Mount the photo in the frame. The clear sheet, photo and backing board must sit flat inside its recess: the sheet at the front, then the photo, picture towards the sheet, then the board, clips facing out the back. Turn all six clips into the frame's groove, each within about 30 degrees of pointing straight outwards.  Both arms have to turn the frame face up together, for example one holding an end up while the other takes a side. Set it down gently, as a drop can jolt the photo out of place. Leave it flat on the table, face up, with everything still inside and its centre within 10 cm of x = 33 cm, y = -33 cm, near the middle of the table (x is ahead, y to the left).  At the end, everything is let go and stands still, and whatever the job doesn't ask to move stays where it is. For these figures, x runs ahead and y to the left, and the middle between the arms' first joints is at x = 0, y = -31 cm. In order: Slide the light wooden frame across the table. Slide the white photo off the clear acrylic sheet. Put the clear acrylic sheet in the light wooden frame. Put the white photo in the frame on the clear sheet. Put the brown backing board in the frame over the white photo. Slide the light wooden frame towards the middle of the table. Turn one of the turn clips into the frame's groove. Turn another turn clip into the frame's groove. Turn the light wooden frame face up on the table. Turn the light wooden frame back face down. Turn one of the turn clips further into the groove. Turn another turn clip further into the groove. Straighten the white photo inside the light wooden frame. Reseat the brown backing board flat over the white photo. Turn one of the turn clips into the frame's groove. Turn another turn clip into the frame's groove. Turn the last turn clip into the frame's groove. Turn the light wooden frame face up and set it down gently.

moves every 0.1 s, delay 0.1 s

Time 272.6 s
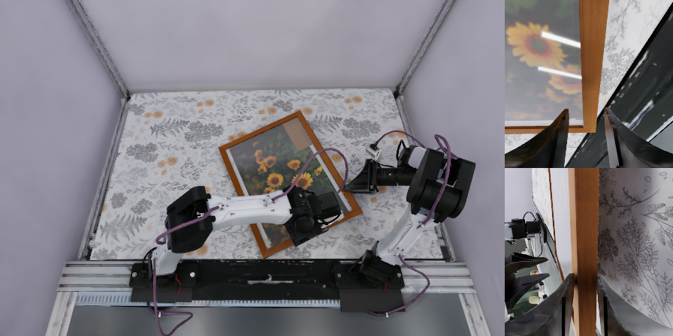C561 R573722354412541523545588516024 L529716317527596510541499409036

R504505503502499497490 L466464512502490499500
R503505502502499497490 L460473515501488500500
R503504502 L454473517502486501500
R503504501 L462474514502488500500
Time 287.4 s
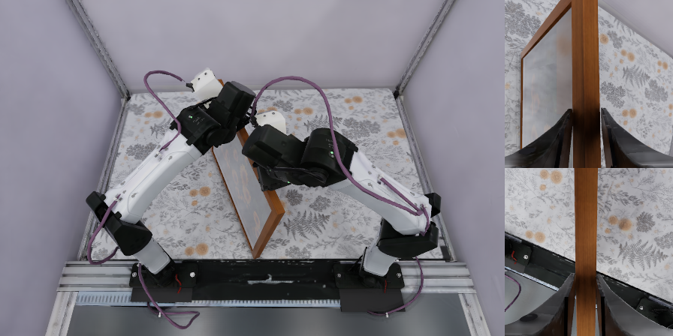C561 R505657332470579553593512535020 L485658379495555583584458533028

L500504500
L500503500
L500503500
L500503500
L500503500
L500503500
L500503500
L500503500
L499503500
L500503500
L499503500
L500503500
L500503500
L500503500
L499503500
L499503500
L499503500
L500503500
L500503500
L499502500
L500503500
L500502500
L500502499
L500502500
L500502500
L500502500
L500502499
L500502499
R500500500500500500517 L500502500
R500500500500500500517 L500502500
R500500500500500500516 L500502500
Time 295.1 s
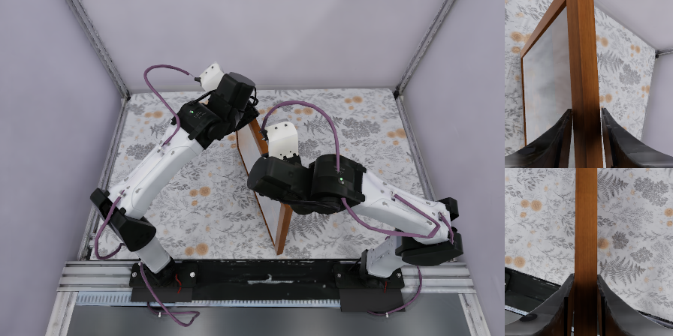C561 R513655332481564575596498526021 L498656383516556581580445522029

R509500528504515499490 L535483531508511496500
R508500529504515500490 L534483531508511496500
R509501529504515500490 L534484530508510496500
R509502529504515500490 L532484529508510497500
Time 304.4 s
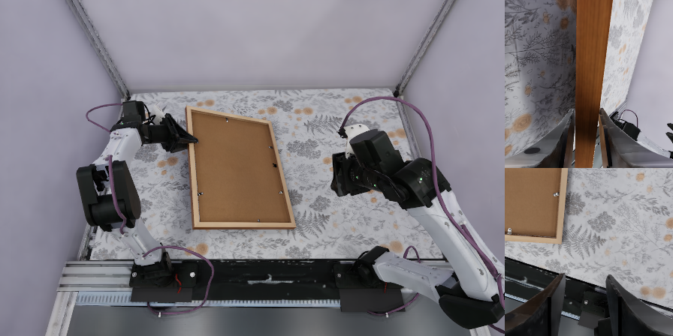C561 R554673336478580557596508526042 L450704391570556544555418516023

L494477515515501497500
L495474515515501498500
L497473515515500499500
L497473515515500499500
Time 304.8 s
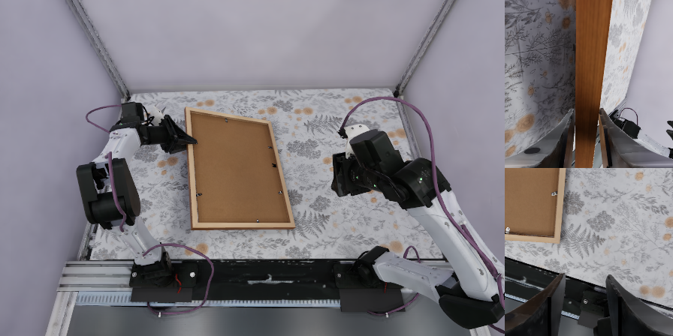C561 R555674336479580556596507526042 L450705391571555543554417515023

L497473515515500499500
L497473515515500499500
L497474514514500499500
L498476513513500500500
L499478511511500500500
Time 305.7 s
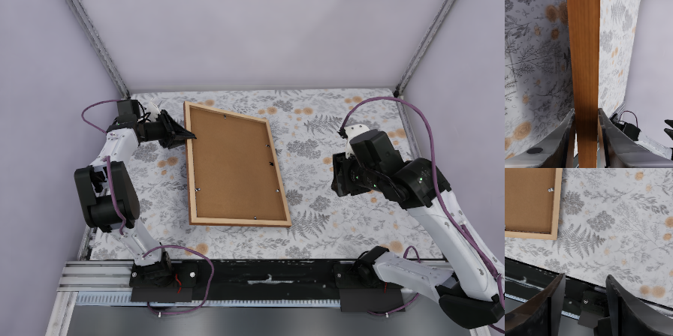C561 R555674336479580556596507526042 L449700393572549549552415508020

L499497504503501501500
L500499502
L500502501
L500503500
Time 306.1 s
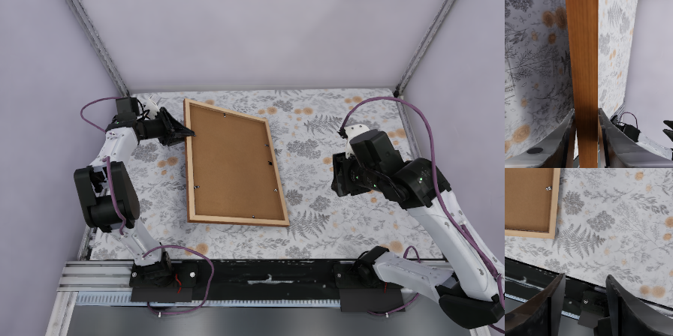C561 R555674336479580556596507526042 L449698394572548550552415506020

L500503500
L500503500
L500503500
L500503500
L500503500
L500503500
L500503500
L493515500500498500500
L487527500500496498500
L482540499499495497500
L479550498498494497500
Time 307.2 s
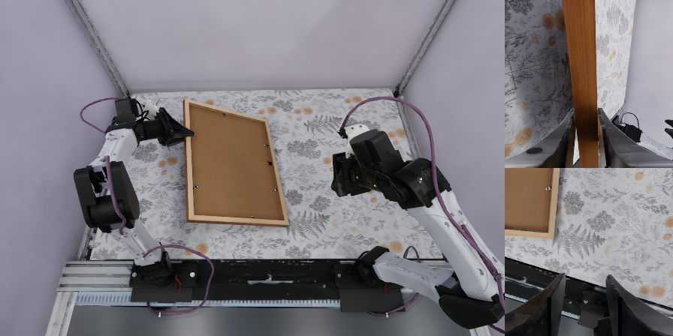C561 R555674336479580556596507526042 L447701394573545552550414504021

L480555500496496498500
L482557500496497499500
L485557499496499500500
L488557497496499501500
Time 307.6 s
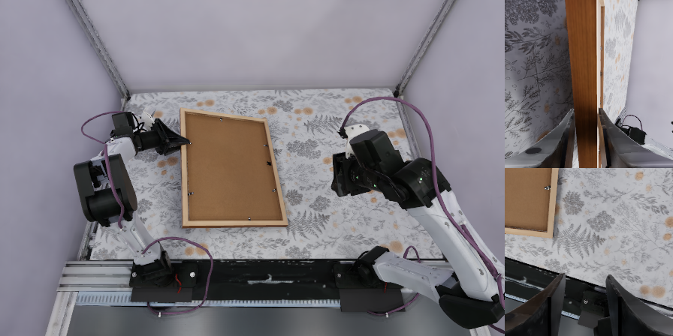C561 R555674336479580556596507526042 L441715395574542553547412505022

L491545496496499502500
L494542495496499502500
L495539494496499502500
L496536494496499502500
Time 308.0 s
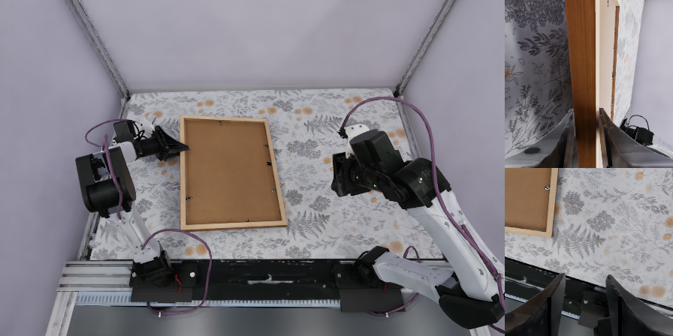C561 R555674336479580556596507526042 L440721395574542552546412504023

L496537493495499502505
L497535493495499502500
L497533493495498502500
L498529492495498502500
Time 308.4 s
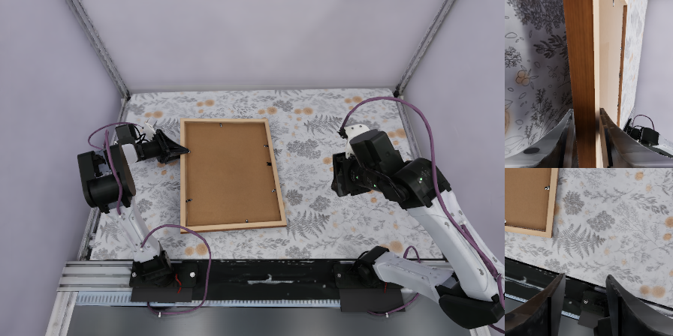C561 R555674336479580556596507526042 L439727396575541552547412503024

L498527492495498502500
L499526492495499502500
L499528492494499502500
L498529492494499502500
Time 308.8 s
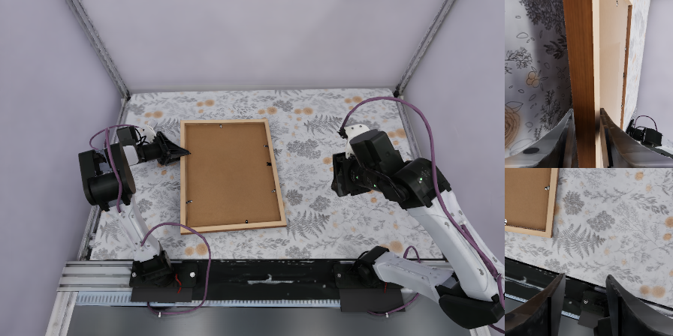C561 R555674336479580556596507526042 L438730395575542552547412503024

L498527492494499502500
L499523492495498501500
L499520492495498501500
L500518492495498501500
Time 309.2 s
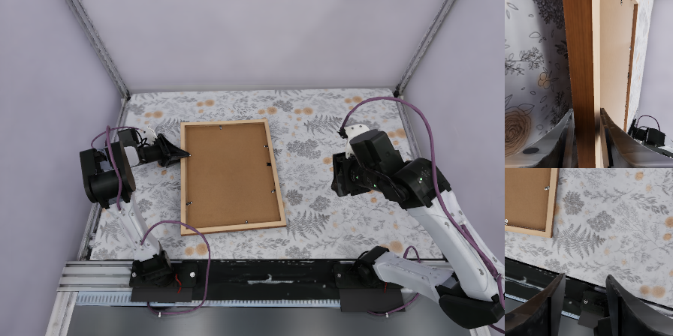C561 R555674336479580556596507526042 L438732395575542552547412503024

L500517492495498501500
L500517492494498501500
L500517492494498501500
L500516493494498501500
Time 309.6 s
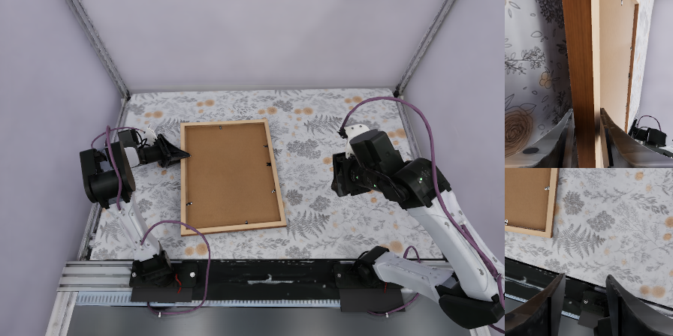C561 R555674336479580556596507526042 L438734395575542552547412504024

L500513494495499501500
L500509496495499501500
L500506497496499501505
L500504497496499501500
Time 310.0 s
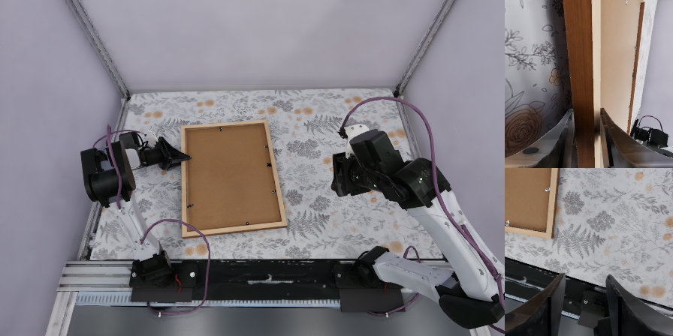C561 R555674336479580556596507526042 L438735394574543551548412505024

L500503497496499500500
L500502497497499500500
L501501498497499499500
L501501498497499499500
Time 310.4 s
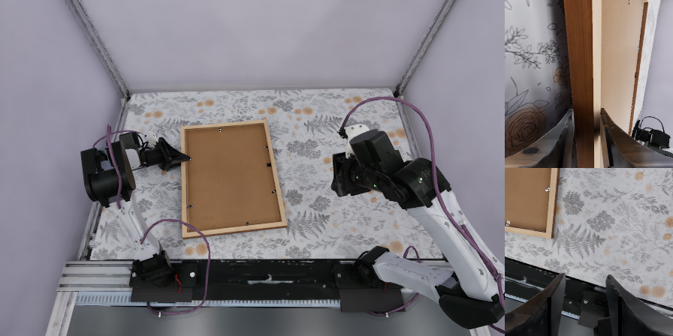C561 R555674336479580556596508526042 L438736394574544551548413506024

L501501498497499499500
L501501498
L501501498
L501500498
L501500498
L501501498
L501501498
L501500498
L501500498
L500500498
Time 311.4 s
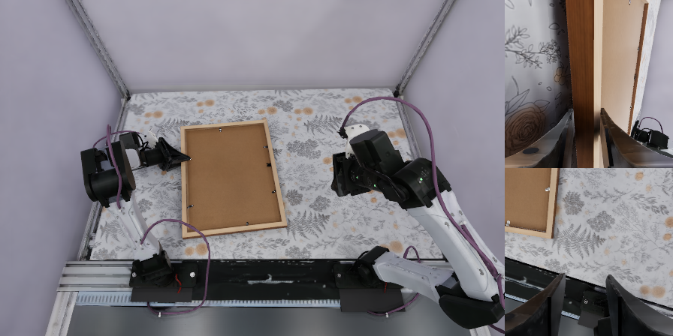C561 R555674336479580557596508526042 L438736394573544551548413507024

hold
L500500498499500500514
L501500499500500500506
hold
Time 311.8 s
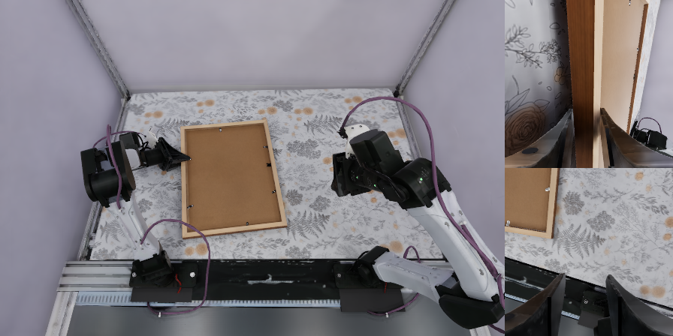C561 R555674336479580557596508526042 L438735394574544551547412508033

L500504499
L500503499
L500502499
L500502499
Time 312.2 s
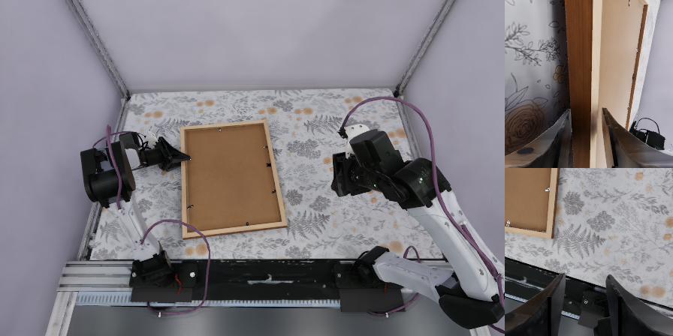C561 R555674336479580557596508526042 L438736394573545551548412509030

L502501499499503504506
L504499500498504508506
L505497501497505512513
L505496501496505515510
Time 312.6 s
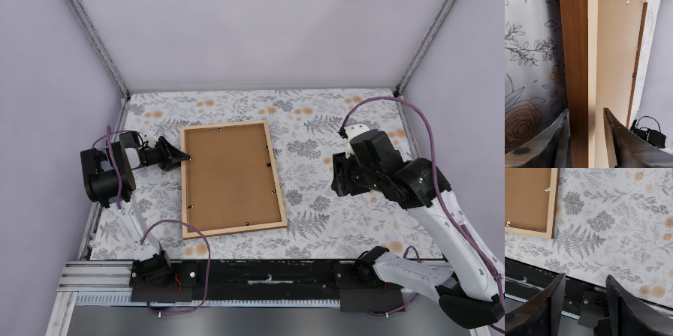C561 R555674336479580557596508526042 L439735394573548549551415508039

L505496501495504520522
L505497501495502525516
L503498501496501528524
L500501501495500529514
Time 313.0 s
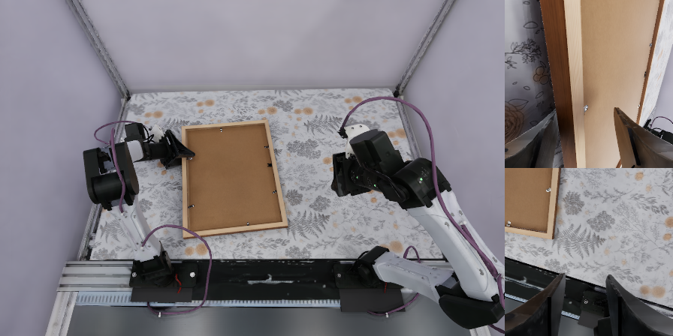C561 R555674336479580557596508526042 L441733394564562545566425508059

L496502501495499526514
L491505501495497524506
R482513499494501498500 L487504501496497520506
R464525497488502497500 L485504501497497518500
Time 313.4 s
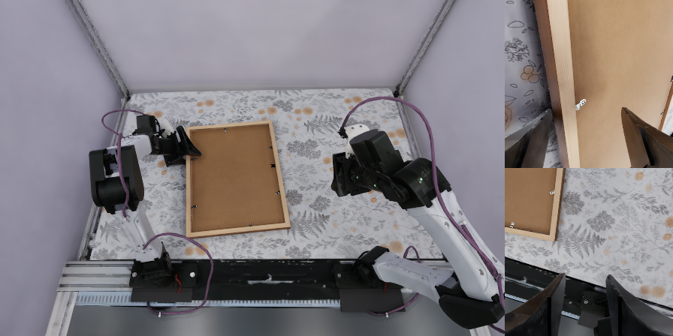C561 R553674335478580556596508526042 L443733394550575542581441508073

R448537495483503494493 L483504501497497514500
R443544495480506493493 L481503502498497512500
R445544496481508493492 L479502502499497511500
R447540495483509494500 L478501502499498510500
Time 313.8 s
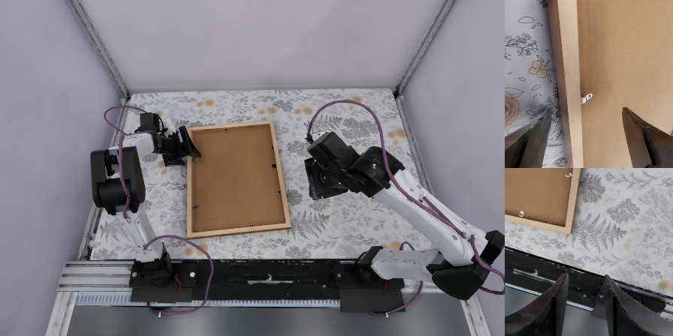C561 R537687334485591538597505525035 L442734393545579541584447509074

R446535495484509495494 L479490502499498510500
R443536493483508495500 L481479503499497509500
R442539491481507495494 L483469504500497508500
R442540488480506495500 L487458507502497506500
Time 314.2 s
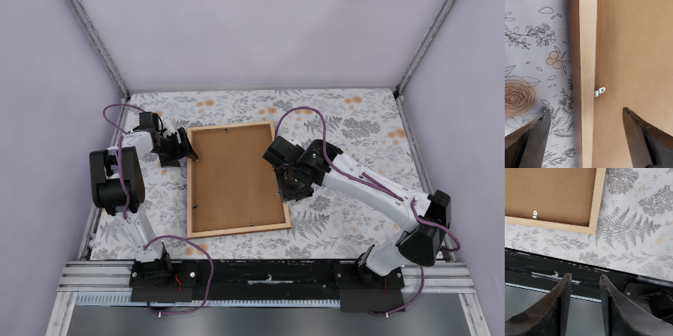C561 R519698335493597524598502519029 L438735390538585536588455513075

R445540486479506495495 L493455511506516510495
R448540483479505494500 L497457514508533514495
R460541482482504494500 L500464512507549518490
R469542481485503494500 L504477506503557521490
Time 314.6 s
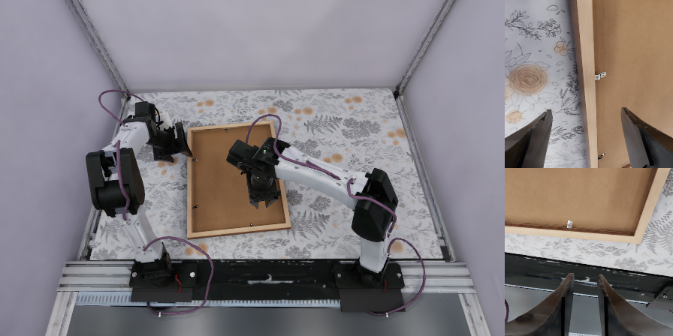C561 R500710335496600509599503514024 L435723393534588532594466493070

R482541482489502495500 L506489497498561523490
R485540486492501496500 L504492493497562524490
R487540489495500498500 L502489493498562524490
R489543490496500498500 L500486496499562523490
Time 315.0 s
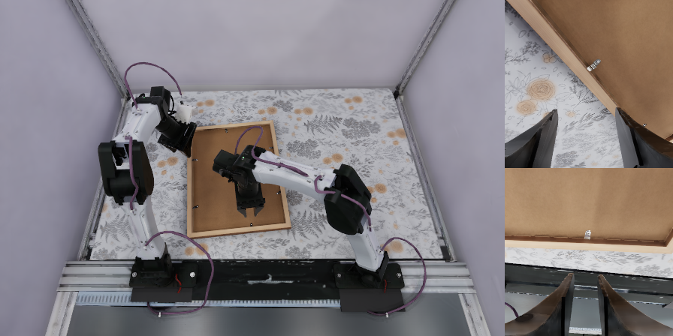C561 R494721334499600501599501512024 L438722392526596510579485441055

R495535489496500497500 L499488499499562523490
R501525488496500496500 L499491501499562523490
R505515487496500496500 L500505502499550519490
R508511487496499496500 L502515505500539515490
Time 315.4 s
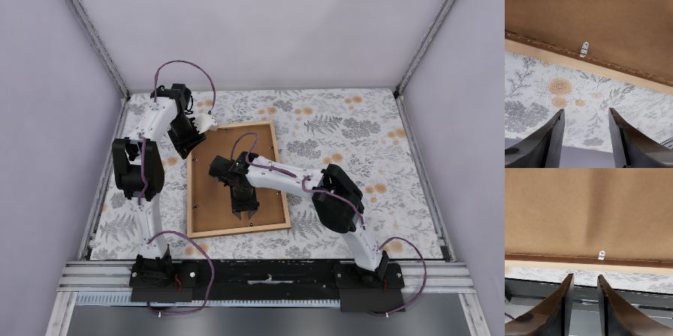C561 R491727334497600502599503511024 L440720390507600498534496406041

R509511486496499495500 L503527507501524509490
R510510486495499495500 L504536508502513505490
R509508487496499495500 L504528513504505501490
R506505491497499496500 L505516516506502499491
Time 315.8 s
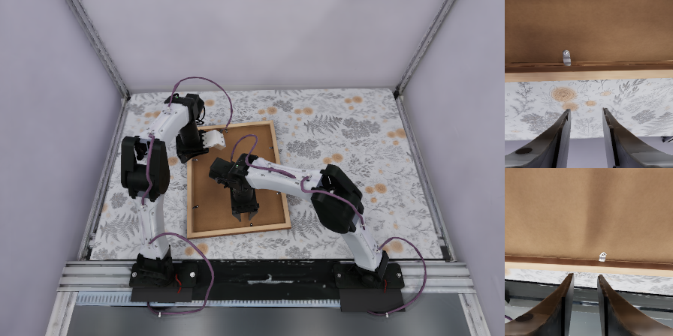C561 R491729332497600500599502512024 L440729387497600493514493401028

R506504494498500497500 L506504518506500498494
R505503497498500497500 L506500515506500498500
R504502498 L506499512505499498500
R502501500 L506499512504499498500
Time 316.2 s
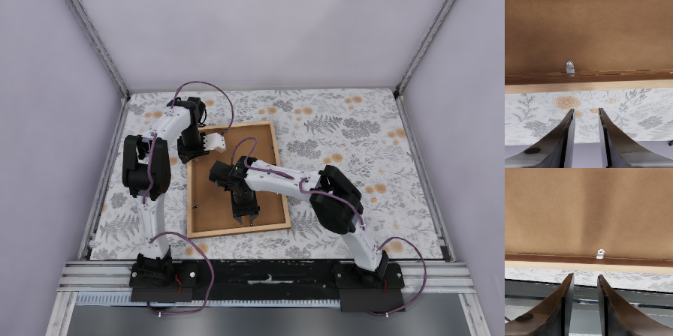C561 R493730331500600498599500512024 L440730389497600495513496401023

L505499510504499498500
R499498502 L505499508503499498500
R498497502 L504498507502499498500
R498497502 L503497505
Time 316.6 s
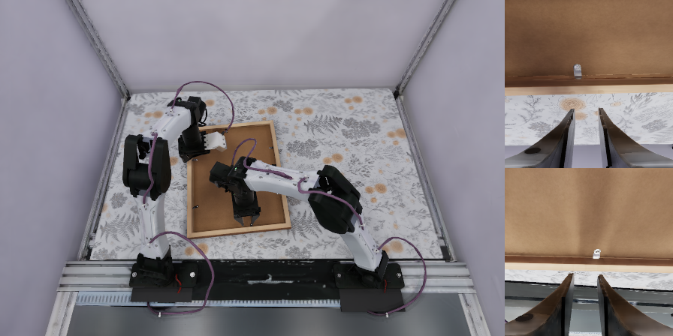C561 R493731330501600498599499512024 L440731391497600498513498401023

R498497502 L503498503
R498498502 L502500499
R498498502 L501501497
R498498502 L501501497
